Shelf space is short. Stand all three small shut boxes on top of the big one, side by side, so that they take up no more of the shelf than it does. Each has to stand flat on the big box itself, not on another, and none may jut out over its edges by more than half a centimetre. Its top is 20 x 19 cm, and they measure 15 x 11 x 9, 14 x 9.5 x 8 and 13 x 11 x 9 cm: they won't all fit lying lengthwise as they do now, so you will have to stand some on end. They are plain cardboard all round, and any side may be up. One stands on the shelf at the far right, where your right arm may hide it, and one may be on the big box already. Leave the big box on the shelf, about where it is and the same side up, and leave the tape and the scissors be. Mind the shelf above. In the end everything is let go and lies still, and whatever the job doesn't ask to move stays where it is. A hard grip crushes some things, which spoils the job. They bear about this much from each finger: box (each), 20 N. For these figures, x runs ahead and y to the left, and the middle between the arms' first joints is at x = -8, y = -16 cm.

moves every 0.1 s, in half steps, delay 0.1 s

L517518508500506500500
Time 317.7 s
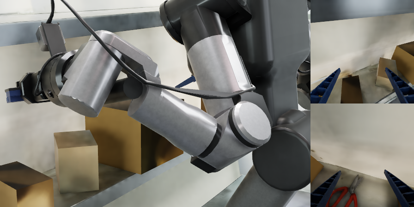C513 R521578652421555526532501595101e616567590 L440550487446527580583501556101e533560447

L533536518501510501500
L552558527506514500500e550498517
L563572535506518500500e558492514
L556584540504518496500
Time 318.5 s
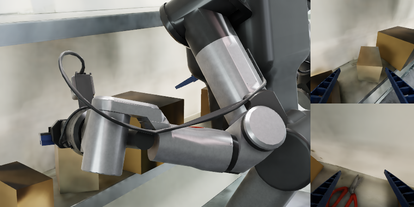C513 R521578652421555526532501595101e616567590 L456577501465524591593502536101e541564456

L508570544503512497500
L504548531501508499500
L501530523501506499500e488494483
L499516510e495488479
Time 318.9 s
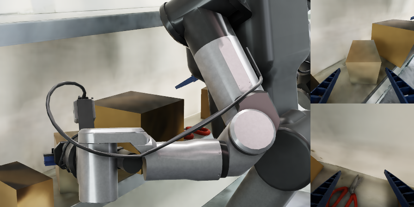C513 R521578652421555526532501595101e616567590 L457589509472523593596501528101e539564455

L504508501
hold
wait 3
L497514511504500501500
L493528521510500504500
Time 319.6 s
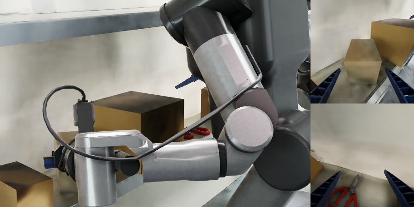C513 R521578652421555526532501595101e616567590 L457590510473522594596501527101e538563453

L490538534514500502500
L488540541516500501500e476510505
L490536543513500501500e476502494
L494534536506502500500
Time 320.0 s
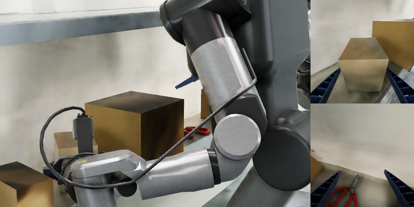C513 R521578652421555526532501595101e616567590 L455598517472513595596501528101e535566456

L492524531506502500500
L491520527
L495516520503500500500e487496490
L498510514e488490480
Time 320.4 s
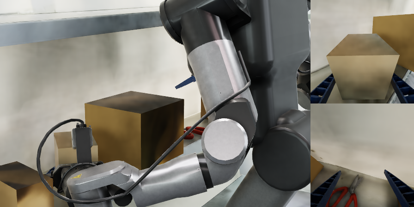C513 R521578652421555526532501595101e616567590 L453602523473510596596500527101e531568458

L503508506500500500495
L501504501500500500495
L499502499501500499490
L499502499501500499490
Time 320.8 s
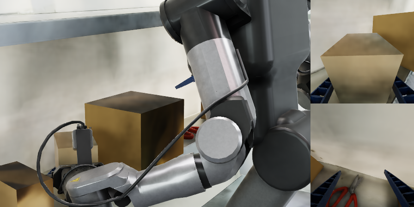C513 R521578652421555526532501595101e616567590 L453603524473509596596501527095e530567456

L500500500500500500490
L501500501500500500493
L500500500500500500495
hold
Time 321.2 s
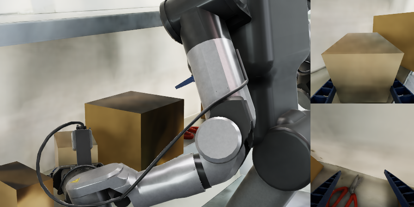C513 R521578652421555526532501595101e616567590 L453603524473509596596500527086e530567456

hold
hold
L500500500500500500507
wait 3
L501468499504502501500
L504434496509504503500
L505396491513508504500
L507376490514510505500
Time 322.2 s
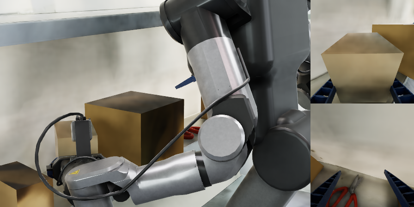C513 R521578652421555526532501595101e616567590 L454594524475504597597499525086e531565454

L508368494516512507500e498470459
L511370497517512505500e492470462
L521388531513522504500
L530402561510530504500
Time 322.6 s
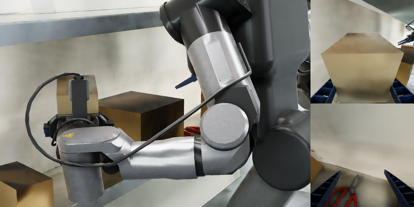C513 R521578652421555526532501595101e616567590 L456568524484492598599499516086e529560447

L538438597504536504500
L544476616499540501500
L547496622496542502500
L546500620493540504500
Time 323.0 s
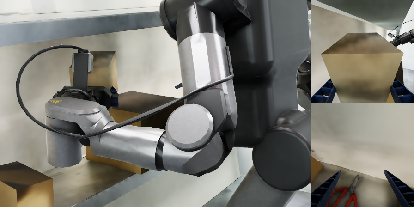C513 R521578652421555526532501595101e616567590 L464558543510491599599499490086e515561448

L541506614490538504500
L540508609487536505500
L531508590485530507500
L524508573485524510500
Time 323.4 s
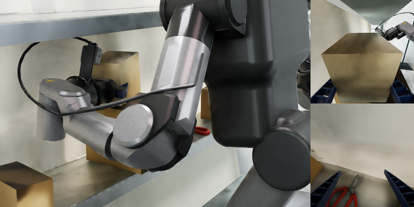C513 R521578652421555526532501595101e616567590 L472560566535500594594499465086e496563457

L514508549487516507500
L512504534493512504500
L505502515497506503500
L503500506
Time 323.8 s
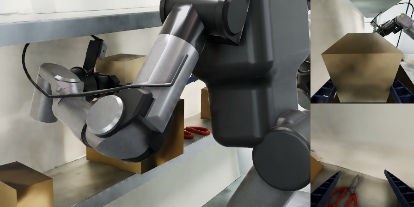C513 R521578652421555526532501595101e616567590 L475562575545508589589500455086e485561464

hold
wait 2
L499506501499506499500
L496510502499510499500
L496506502500506500500
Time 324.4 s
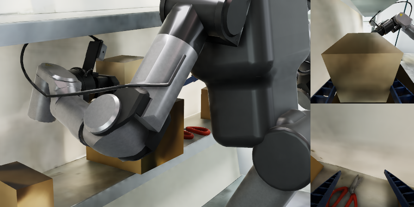C513 R521578652421555526532501595101e616567590 L475563575548509587588500452086e484561466

L499504501
L501504501500502500516
L501502501500502500516
L501500501500500500509
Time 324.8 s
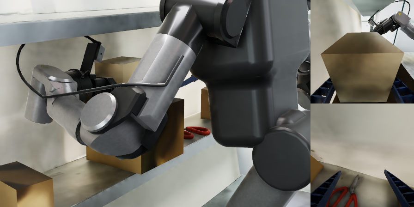C513 R521578652421555526532501595101e616567591 L474564576549509586587500450096e482561467

hold
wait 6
R511500505498500496500 L485496472
R521502509498502493500 L469494446
R534502516498504490500 L451504415497494503500
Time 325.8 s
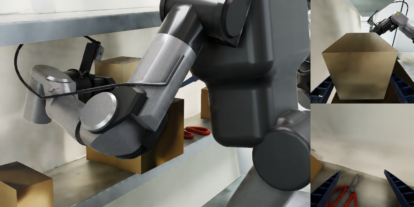C513 R522578652422556526532501595101e617566592 L473564572550509586586500450100e483560465

R544502517495504487500e543464533 L449512397493488504500
R547502520495504485500e552454538 L455530388483478506500e533448402
R549506521497502483500 L463544388478472509500e550442395
R547504520495502485500 L476554386475470509500
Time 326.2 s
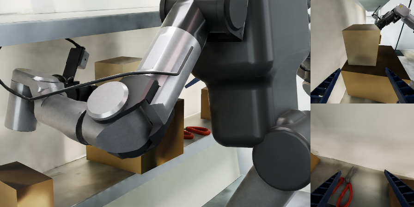C513 R530578655428564526534501594101e624560598 L464568552539517590592500460100e488553451

R549504521494504486500e539452529 L476554389472466509500
R547502523497504486500e545444529 L473544389470464508500
R550506520497504483500 L470532386470464505500
R549504519495504485500 L465520386469464504500
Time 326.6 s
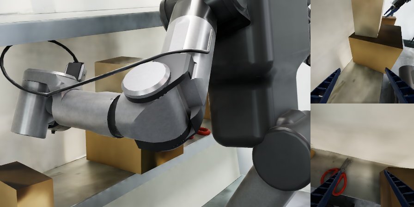C513 R539579659435572525536500593101e631551603 L458577529515537592599500484100e503542435

R547504520494504486500e532446522 L462510386468466502500
R547502520494506486500e535436525 L458494388469466501500
R551504521494504483500 L453484389469466501500
R550504520495504485500 L455482396469466498500
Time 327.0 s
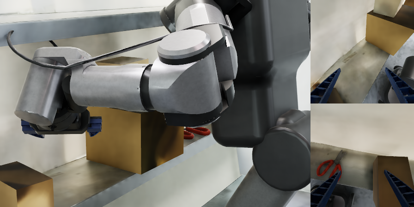C513 R549579663443579523539501592101e636541607 L450578506492557582600499510100e514529427

R547502520495504485500 L458482402469466495500
R546502519494504486500e523436519 L467490413470468494500
R546500521494504486500e523426519 L471496423470468494500
R554506518492504482500 L480506437471468489500
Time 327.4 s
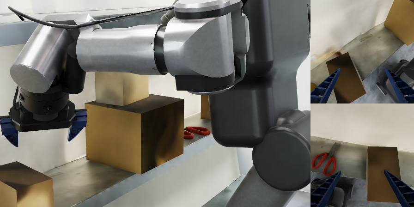C513 R557580667452585521541500591101e639533611 L442576487477574563594499535100e518516424

R551502518494504483500 L486512448471468487500
R549500519494504486500 L495520459471470487500
R546502519494504486500e509440514 L499526466473470485500
R540502516495504487500e507434515 L502526474478474485500
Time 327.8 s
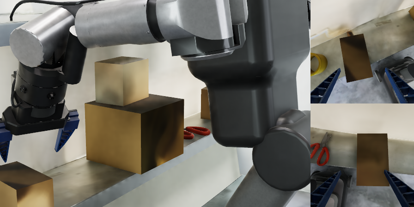C513 R567580670462591518544500590101e640524614 L439580476472587540581499558100e516505424

R543504513494504486500 L501520479483478486500
R529502511496504490500 L500514486487484490500
R517500508497502494500 L500510492490492493500
R510500504e501474501 L501504496496496496500
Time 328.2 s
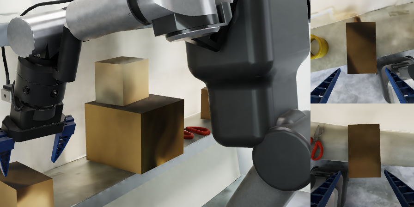C513 R574580672469594516546500589101e641516616 L439584472475593526571500570100e510499425

R504500501e503476500
R506500500
hold
hold
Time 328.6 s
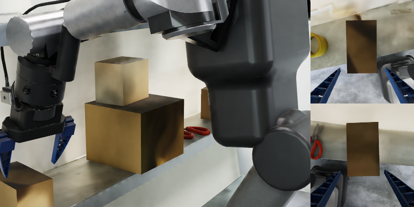C513 R575580673470594515546500589101e641513617 L440584472476594524571500571100e509498425

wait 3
R494516506500500497500 L493514504497500497500
R488530510498500493500 L486530509494500494500
R486536509 L486536512496502496500
R487536507 L489536512
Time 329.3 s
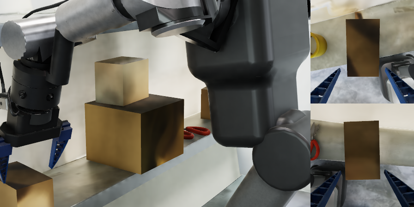C513 R573584674472595515546499589101e639512620 L438588473478595522570500571100e504497426

R490536504 L492534509
R489532503 L493532510
R492528503 L493528507
R493524504 L494524506
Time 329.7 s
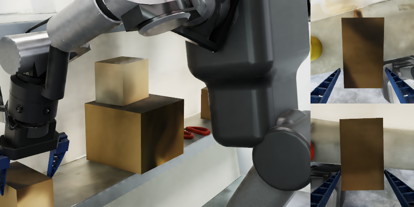C513 R571591675473595515546499589101e638513623 L436595474478595522570500571100e498497428

R494518503 L496518504
R496512502 L497514506
R497506500500500500495 L497506503499502501495
R499502501500500500495 L499502501499502501495
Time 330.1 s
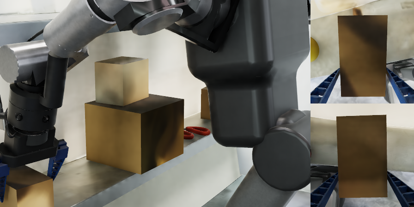C513 R570594675473595515546500589100e637514624 L436598475478595521570500571100e495496429

R499500501500500500490 L499500504500500500490
R499500501500500500490 L499500504500500500490
R499502501500500500490 L500500503500502500490
R499502499500500500492 L500500503501502501490
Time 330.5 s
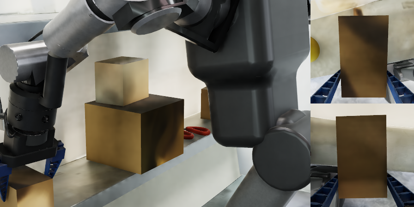C513 R570594676473595515546499589089e637514624 L435598475478595521570501571087e495496429

R499500499500500500494 L500500503500500500490
R500500497500500500495 L501500501500500500490
R500500497500500500495 L501500501500502500493
R500500500500500500495
